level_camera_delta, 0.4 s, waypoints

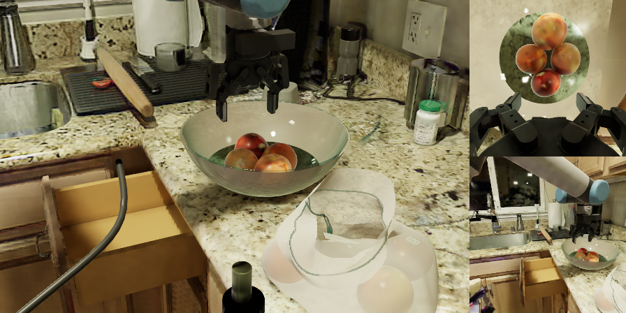R 22 371 885, 0 100 0, -92 0 -39, 85. Camera 488, 0 46 89, 100 0 0

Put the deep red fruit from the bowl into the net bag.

R509503499500500500501
